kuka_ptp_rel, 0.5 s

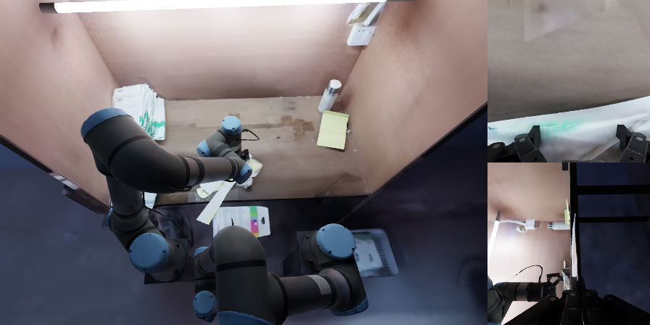R joints 183 -41 112 -69 -148 -89, 76 2 -8, 86 -51 0, 0 0 -100, 2. L joints 41 -69 121 -140 -90 -53, 422 23 2, 1 0 -100, 8 -100 0, 88. Camera -141 9 1068, 47 -3 -88, -6 -100 0

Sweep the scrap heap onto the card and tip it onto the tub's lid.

R: GRIP(0.0)
L: PTP_REL {A1 -6.51, A2 -5.29, A3 7.05, A4 0.84, A5 -4.23, A6 -3.23}
